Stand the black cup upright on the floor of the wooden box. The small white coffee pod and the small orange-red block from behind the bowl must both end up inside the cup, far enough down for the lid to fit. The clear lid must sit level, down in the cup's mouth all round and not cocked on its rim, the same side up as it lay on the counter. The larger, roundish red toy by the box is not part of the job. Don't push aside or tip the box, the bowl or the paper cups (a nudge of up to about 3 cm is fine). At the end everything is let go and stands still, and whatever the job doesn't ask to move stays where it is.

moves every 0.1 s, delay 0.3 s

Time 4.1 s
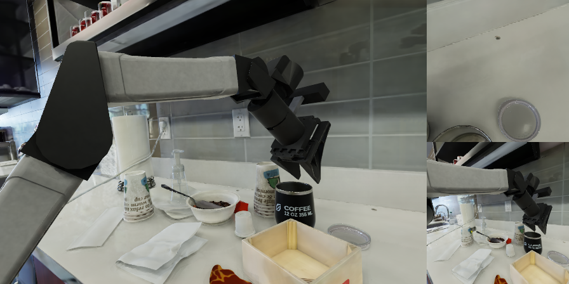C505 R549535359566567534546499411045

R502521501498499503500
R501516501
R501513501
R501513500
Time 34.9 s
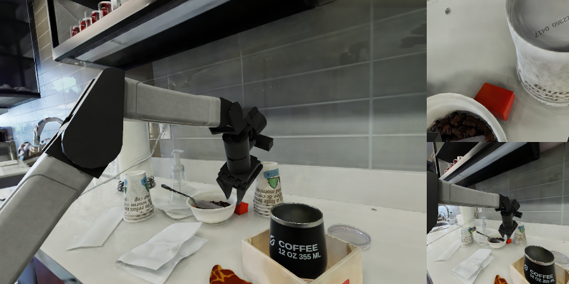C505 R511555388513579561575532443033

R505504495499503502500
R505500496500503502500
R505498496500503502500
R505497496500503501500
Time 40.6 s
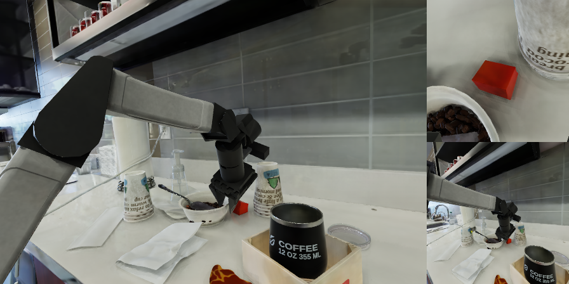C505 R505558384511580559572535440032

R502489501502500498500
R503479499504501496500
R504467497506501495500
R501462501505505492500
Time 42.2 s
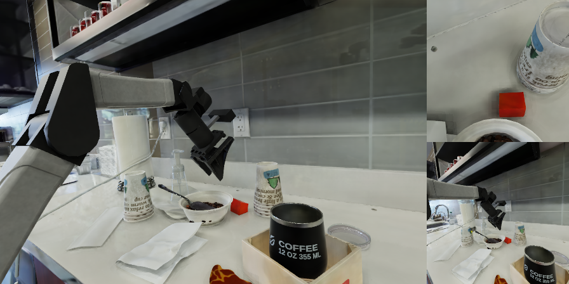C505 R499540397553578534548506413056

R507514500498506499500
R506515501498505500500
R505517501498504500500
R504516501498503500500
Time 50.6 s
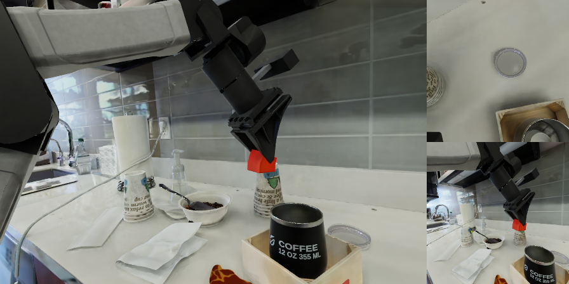C505 R524520345558579521531502405032

R506510492498496503500
R504511498498497503500
R503512499498498503500
R504512499499499503500
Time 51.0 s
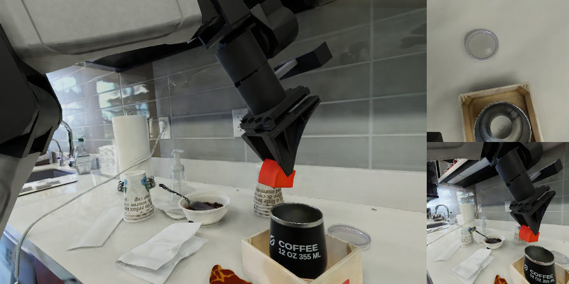C505 R526522332552583518532501405032

R503512499499499503500
R503512499499499503500
R504512499498500503500
R503512499498500503500
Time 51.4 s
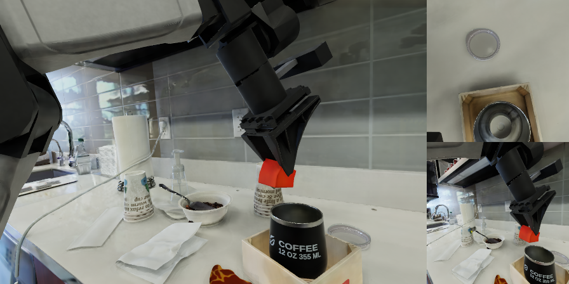C505 R526522331552583519534501406032

R503511500498500503500
R502509499
R502505499
hold
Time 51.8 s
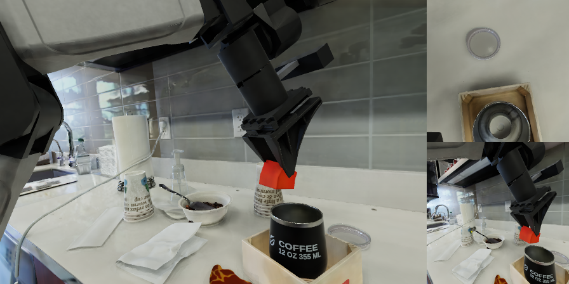C505 R526523331551584519535501406032

hold
hold
hold
hold
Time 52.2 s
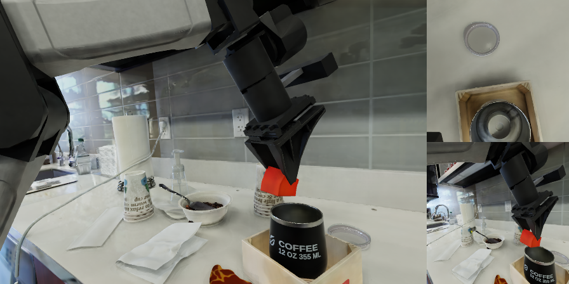C505 R527525331549585518535500406032

hold
hold
R504503502501500499500
R507506503502500497500
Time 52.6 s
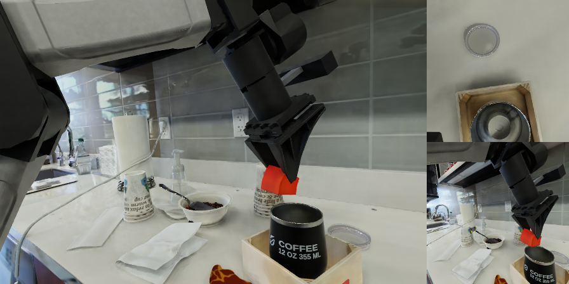C505 R527525331549585519535500406032

R515514506503500494500
R516524505503500495500
R507528501502500496500
R499526499502500496500
R491521497
R490514496501500499500
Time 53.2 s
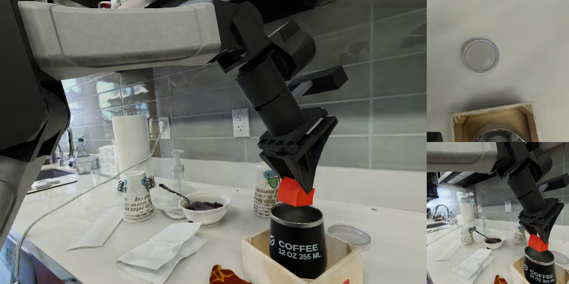C505 R535532334555581521534501406032

R491507497500500500500
R493504498
R495500499501500499500
R494500498500500500500
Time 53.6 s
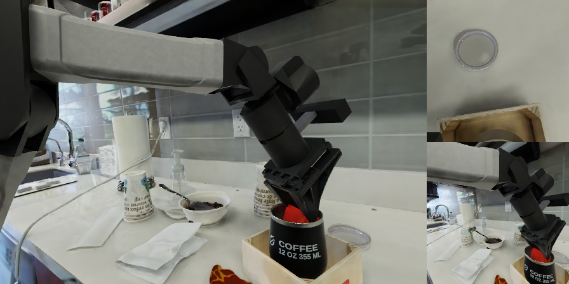C505 R535543334555581521534501406032

R494498498
R494499498
R494499498
R494499499
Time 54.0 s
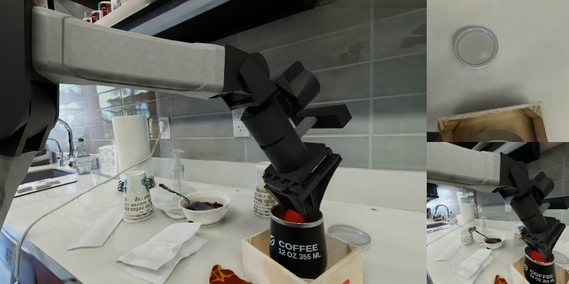C505 R535544334555581520534501406032

R494499499
R494499498
R495497499
R497493500
R499491501
R499493501
R499498501
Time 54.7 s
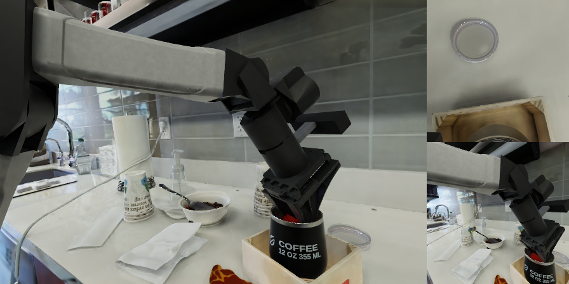C505 R534546333553582520534501406032

hold
R499502501
hold
hold
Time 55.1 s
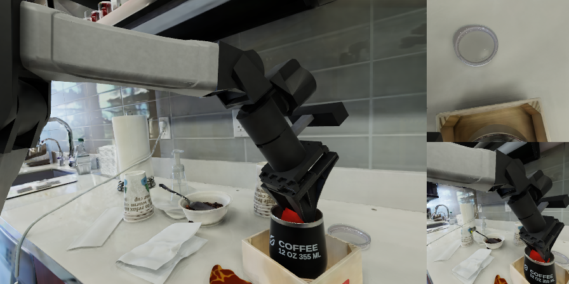C505 R534544333555581521534501406032

R500501500500500501515
R500501500500500501515
R500501500500500501509
hold
hold
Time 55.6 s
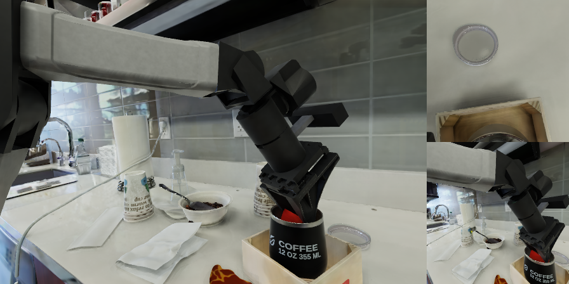C505 R534544333555581521534501406043

hold
hold
R501495501501499499500
R500489500501500497500
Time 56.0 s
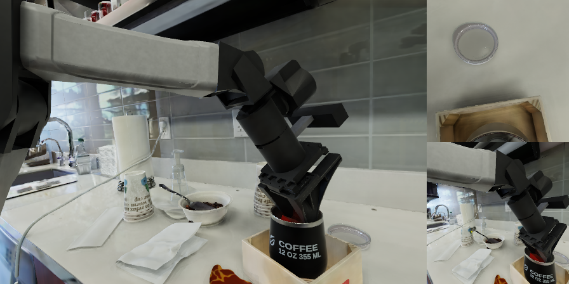C505 R533544333555581520534501406046

R498473499503500494500
R495458498504500490500
R494446497505500488500
R493442497506500487500
R501457501504500491500
R508470505502500495500
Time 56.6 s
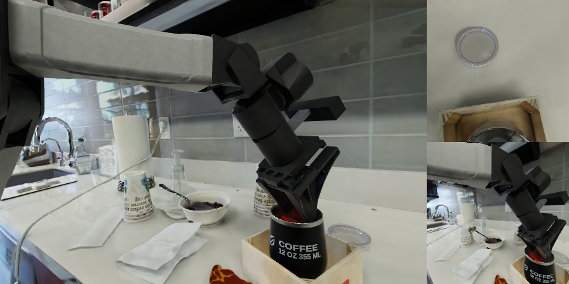C505 R533539333557579522534501406046

R522484515501499498500
R535496524
R544519529499499502476
R545533531498499504476
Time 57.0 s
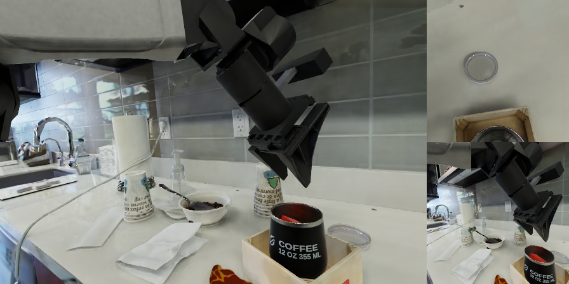C505 R533524333565572525535501406046

R540546529498499504489
R536553526499499502508
R529553522
R525550520
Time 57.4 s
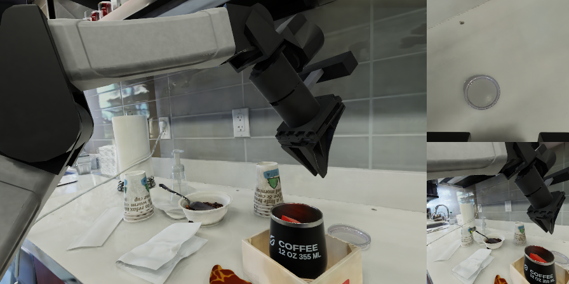C505 R547528340564573525535501406019

R516541515
R510536512499500503500
R505526508499500503500
R503518507
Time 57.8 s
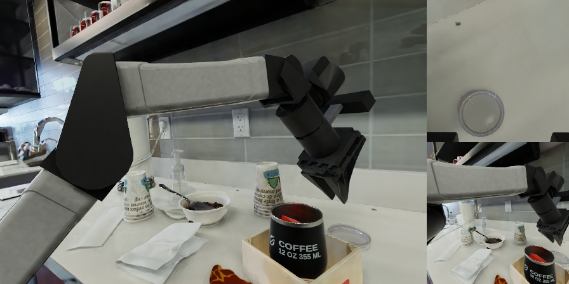C505 R557541345564572526536501407022

R503512506
R503510507
R503510506
R502509506
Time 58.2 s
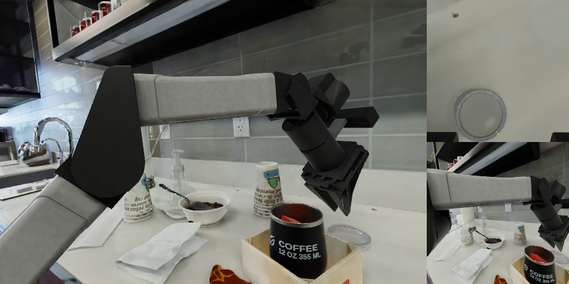C505 R558547346562574525536501407022

R501506504
R501501502
R501498500
R501498499
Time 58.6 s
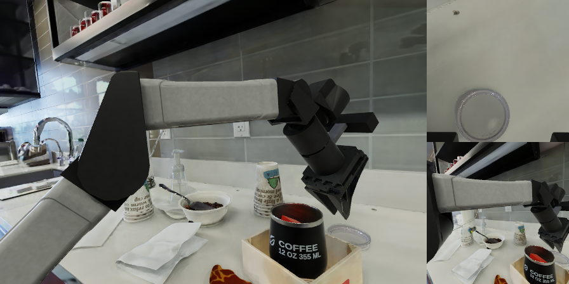C505 R559549348561575525536501407022

hold
hold
hold
R505502497
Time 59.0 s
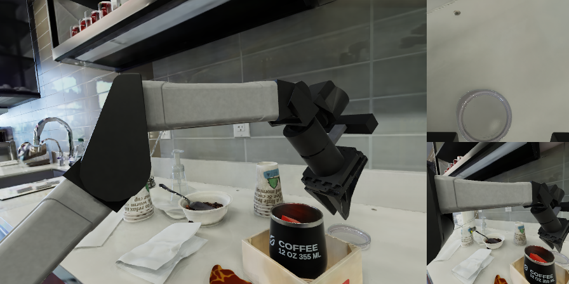C505 R559549348562574526536502407022

R509505496500501498500
R518512498501501497500
R523522498501501497500
R525533498500501498500
R527535498501501497500
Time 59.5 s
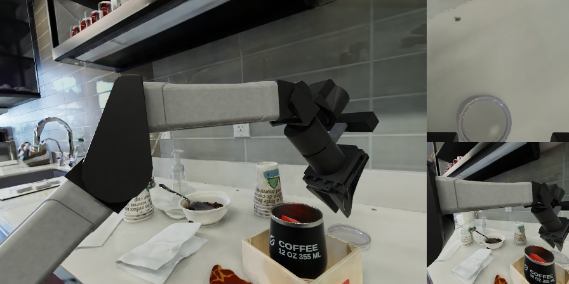C505 R561548349564572527536502407022

R523528494
R517523491
R511521491
R509518493
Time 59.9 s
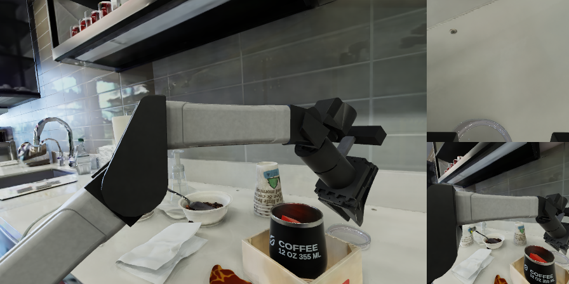C505 R569556352569567528536502407022

R506515493499499501500
R502517492498499503500
R501518491498499504500
R501517491498499503500
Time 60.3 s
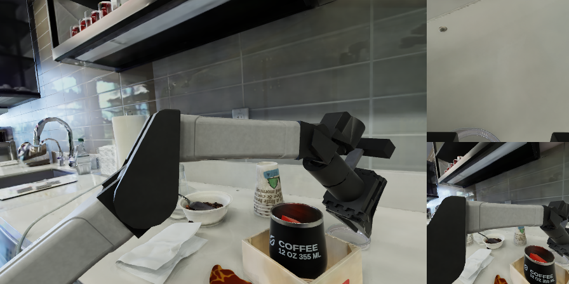C505 R572561352569567528535502406022

R502511491
R502508491
R502508491
R501508491
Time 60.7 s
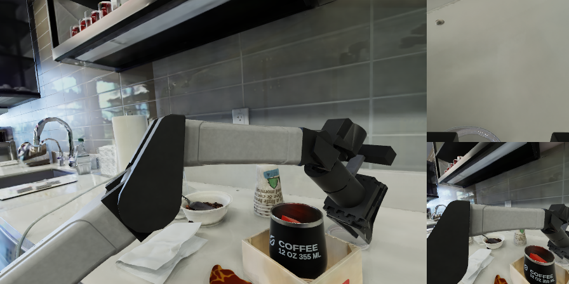C505 R572564352568568527535502406022

R501508491
R501509491
R500509492498500503500
R499509494499500503500
R498507498
R499502501
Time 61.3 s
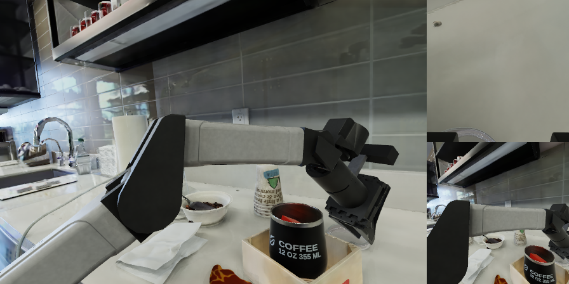C505 R573564350569568527535502406022

R499502501
R499502501
R499502501
R499502501
R499502501
R499502501
R499502501
R499502501
R500502501
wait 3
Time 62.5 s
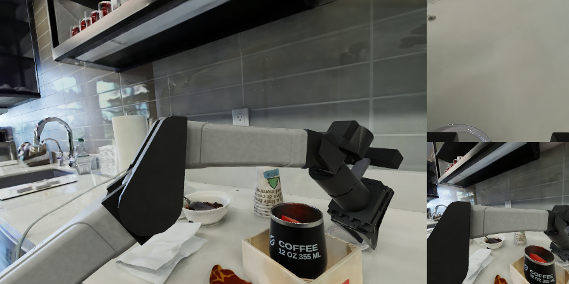C505 R573566349567569526535502406022

hold
R499501500499500500478
R499501500499500500478
R500502499499500500492
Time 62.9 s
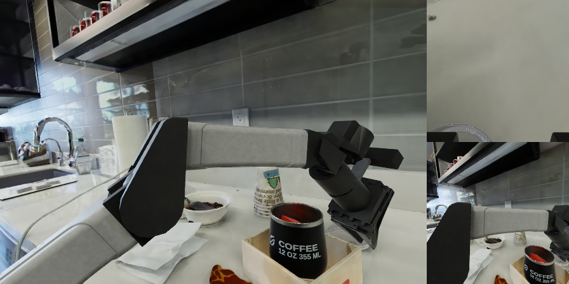C505 R573566349567569527535502406022

R500502499499500500495
R500501499499500500495
R500501499499500500495
R500495499499500499495
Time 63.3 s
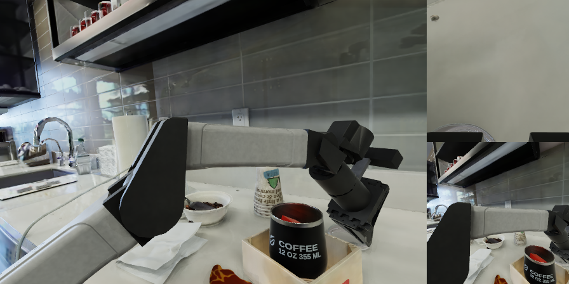C505 R573566350567569528536503407005

R500489499500500498495
R500470499501500495495
R500452498503501492495
R497429496504501488495
R494406494506501485495
R492385493508501482495
R491373492509501480495
R480379485508502483495
R473391479506502486495
R460412468504503493495
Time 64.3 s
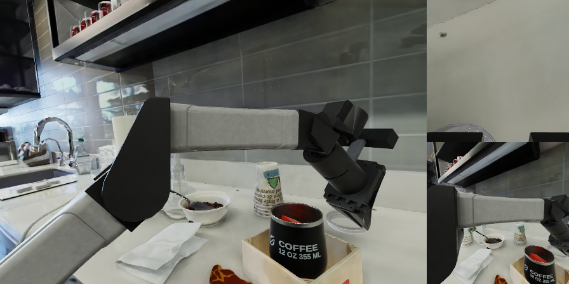C505 R571553349571565529536502407005

R450431459501504498495
R444450453499505503495
R443460453499505505495
R447468457499505504495
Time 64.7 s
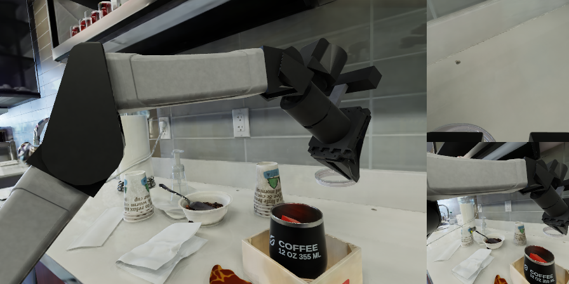C505 R562530344574560529535502407005

R451473461500504502495
R462476470501503498495
R472478478502503496495
R483477488503502494495
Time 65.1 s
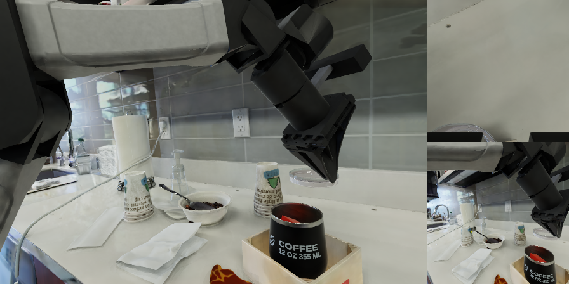C505 R544526331566571523531502405005

R491475493503501493495
R494473494504501493495
R495471494504501492495
R495471495504501492495
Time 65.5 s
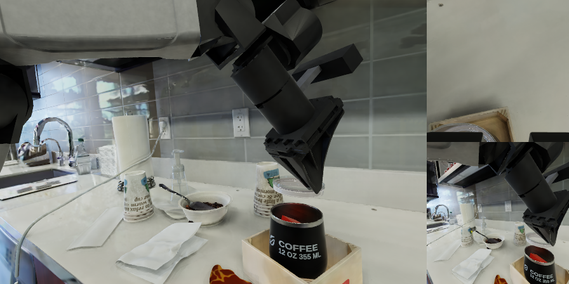C505 R536528325564574520529501404005

R494471495503501492495
R494472496503501493495
R496479498503501495495
R498489499502501497495
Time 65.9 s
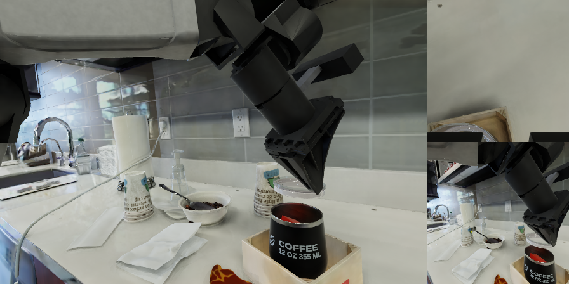C505 R536527325565574520529501404005

hold
R500503500
R500503500
hold
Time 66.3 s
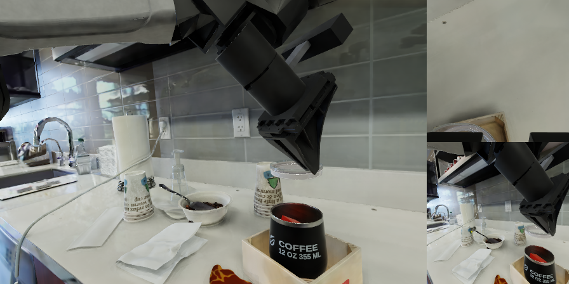C505 R535520324569569522528502404005

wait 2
R500506501
R500511501502500500495
R499519501503500500495
R497522501504500500495
R496519502505499500495
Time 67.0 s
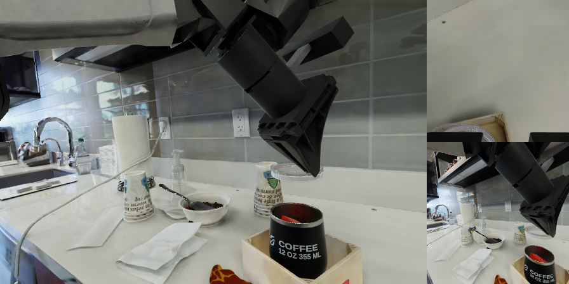C505 R535522324569569522528502404005

R496516502504499500495
R497512502503499500495
R497509502
R498506502
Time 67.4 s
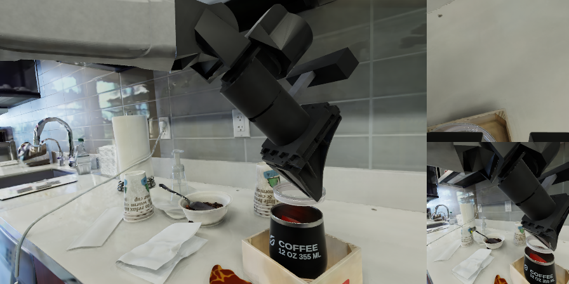C505 R536531324569568523527505404005

R498505502
R498503502
R498503501
R499504501
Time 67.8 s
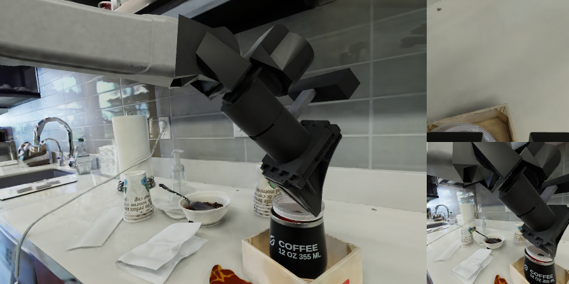C505 R535536324569568524527506404005

R499504501
R499501501
hold
hold
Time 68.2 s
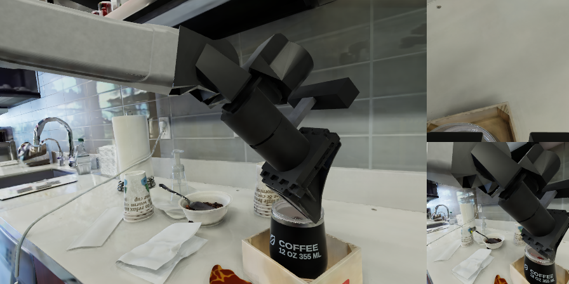C505 R535538324569568524528507404005

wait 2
R499500501501499500514
R499500501501499500510
R499500501501499500509
hold
